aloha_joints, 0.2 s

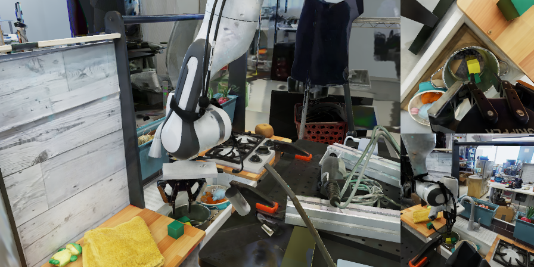R joints 8 63 -2 -105 17 169 36, 565 48 102, 1 4 -100, 71 70 4, 41. Camera 80 676 646, 52 -77 -37, -83 -56 0
[0.134, 1.104, -0.035, -1.836, 0.289, 2.952, 0.630, 0.45]

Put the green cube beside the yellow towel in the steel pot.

[0.192, 0.929, -0.054, -2.010, 0.259, 2.921, 0.568, 0.45]
